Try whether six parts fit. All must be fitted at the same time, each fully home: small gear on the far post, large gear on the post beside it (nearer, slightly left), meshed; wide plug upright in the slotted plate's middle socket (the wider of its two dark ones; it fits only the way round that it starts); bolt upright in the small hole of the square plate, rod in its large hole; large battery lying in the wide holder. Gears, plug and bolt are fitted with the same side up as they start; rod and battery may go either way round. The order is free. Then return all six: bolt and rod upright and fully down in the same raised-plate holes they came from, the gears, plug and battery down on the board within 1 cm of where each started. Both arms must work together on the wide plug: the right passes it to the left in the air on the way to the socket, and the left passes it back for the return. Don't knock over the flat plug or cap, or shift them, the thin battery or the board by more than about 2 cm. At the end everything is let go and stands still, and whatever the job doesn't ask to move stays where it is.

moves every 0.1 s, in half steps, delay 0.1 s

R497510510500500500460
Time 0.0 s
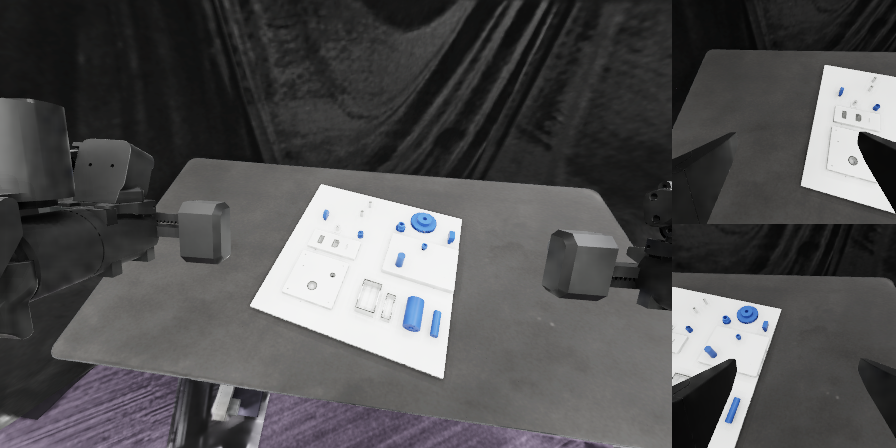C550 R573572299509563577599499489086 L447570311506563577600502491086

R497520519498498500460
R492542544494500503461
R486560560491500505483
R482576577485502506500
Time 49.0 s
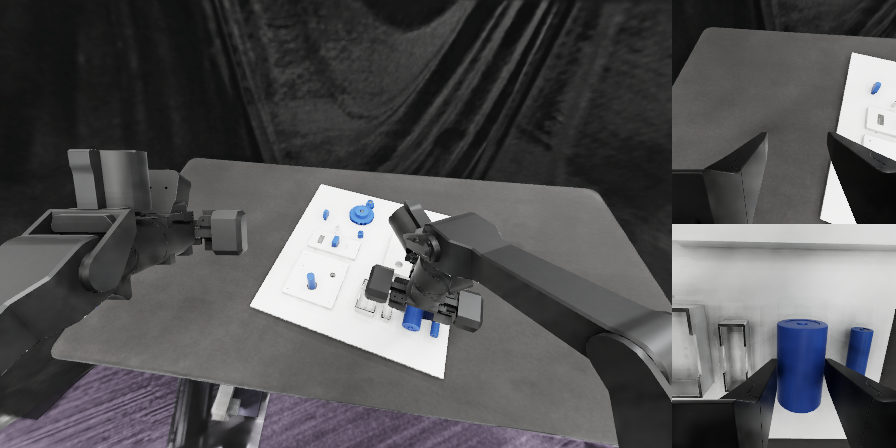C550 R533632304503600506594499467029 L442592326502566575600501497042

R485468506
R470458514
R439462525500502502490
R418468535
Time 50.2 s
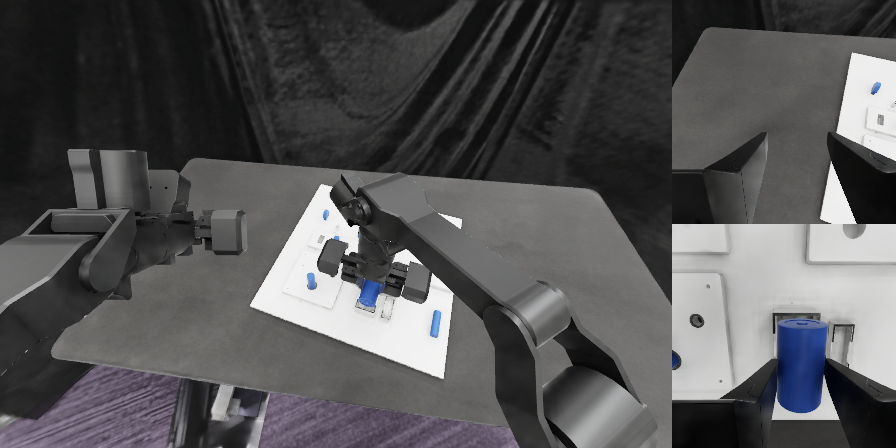C550 R512625313503600506594499466028 L442592326502566575600501497042

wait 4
R500504502
R498510502
R498512502
R500514500
R500518500
R500520500
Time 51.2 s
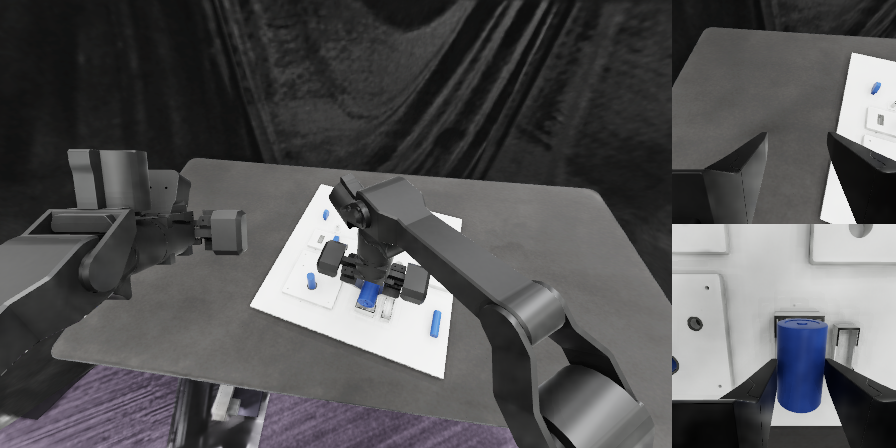C550 R512627314503600506594499466028 L442592326502566575600501497042

R500522500
R500524500
R500518500
R500510500
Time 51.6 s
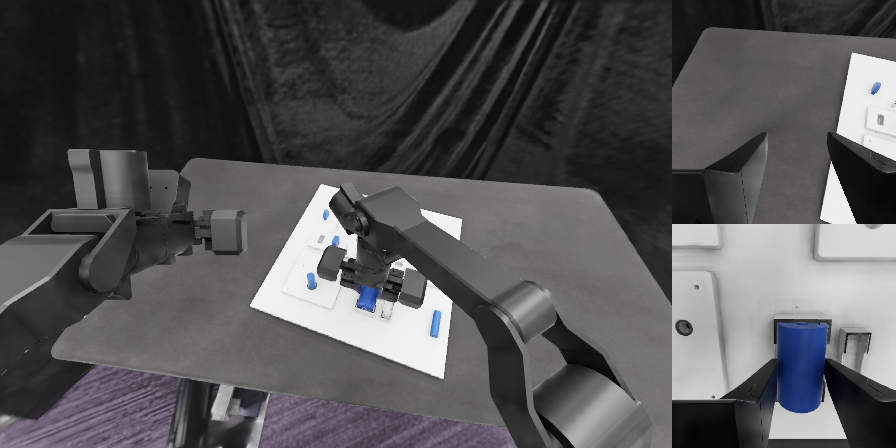C550 R512631314503600506594500466028 L442592326502566575600501497042

hold
hold
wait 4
R502498498500500500520
R502498498500500500520
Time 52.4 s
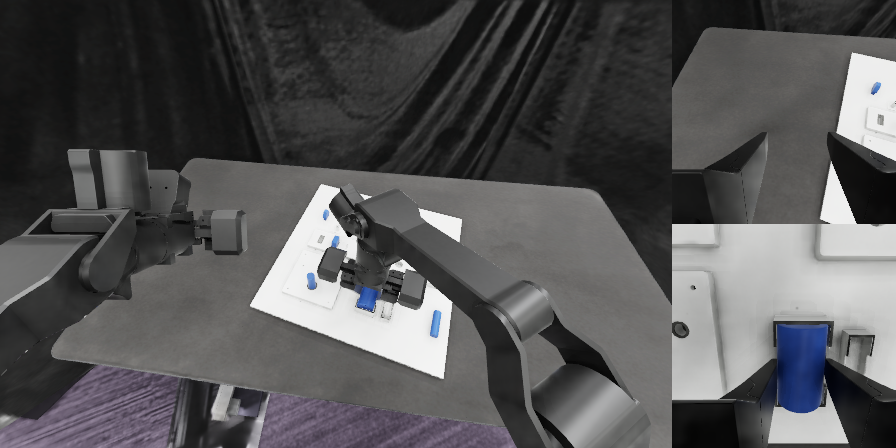C550 R512632314503600506594500466029 L442592326502566575600501497042

R502498500500500500519
R502496500
R502486500
R500478500
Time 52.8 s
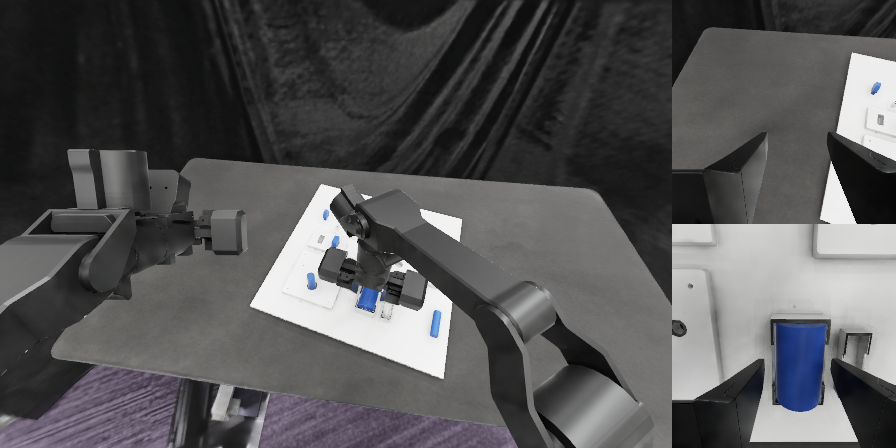C550 R512632313503600506594499466047 L442592326502566575600501497042

R500466500
R500456500
R513466506508496503482
R524478515515492508482
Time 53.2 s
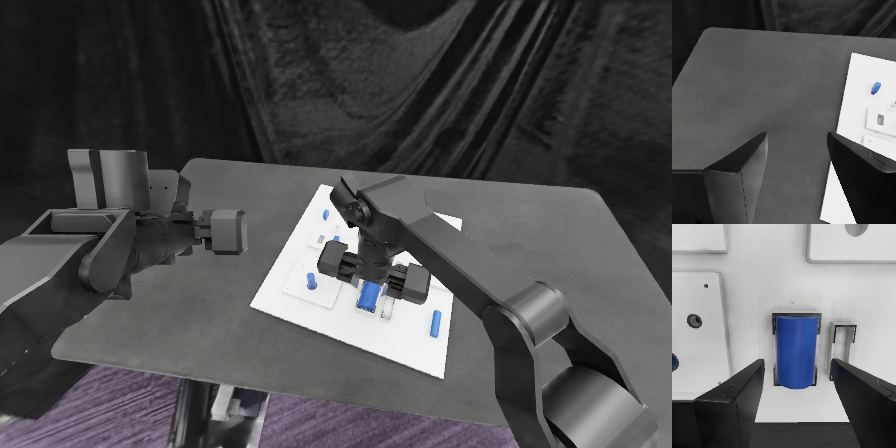C550 R512625313502600506594500466041 L442592326502566575600501497042

R544490526527484508494
R557488537538478509508
R564490542543474506500
R568492543547474504500
